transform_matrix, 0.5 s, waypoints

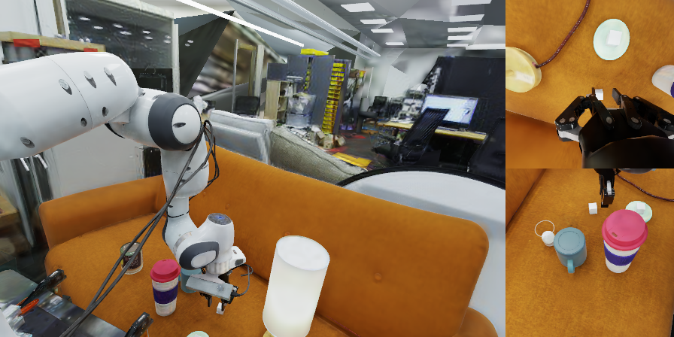R 505 -120 57, 1 0 -100, -13 99 0, 45. Camera -60 -426 791, 88 34 -34, 38 -92 8
matrix: -0.992 -0.129 0.009 0.505 -0.129 0.992 -0.003 -0.120 -0.008 -0.004 -1.000 0.057; gripper: 0.045

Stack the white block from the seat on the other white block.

matrix: -0.986 -0.166 -0.007 0.538 -0.166 0.986 0.002 -0.118 0.006 0.003 -1.000 0.053; gripper: 0.046
